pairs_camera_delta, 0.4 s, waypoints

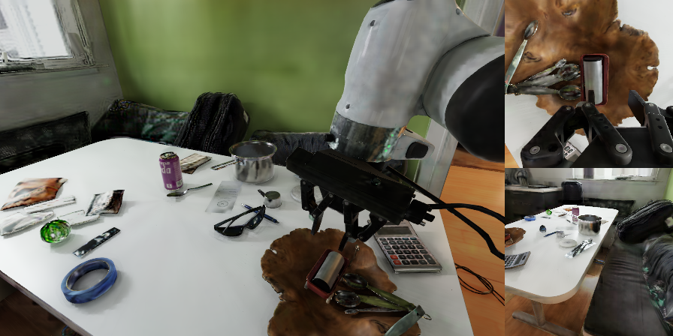R 133 118 432, -9 86 51, -76 -39 52, 48. Camera 433, -3 -90 -43

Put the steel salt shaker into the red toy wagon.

position x=+8 y=-18 z=-12 rotation rx=+0.1 ry=+0.0 rz=-1.1 grip=+1
